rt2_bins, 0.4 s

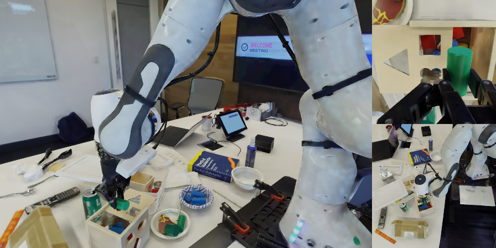R 442 334 192, 0 -1 -100, -39 92 -1, 29. Camera -100 555 651, 69 -64 -34, -67 -74 3

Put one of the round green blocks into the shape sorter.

0 123 138 112 128 128 128 254
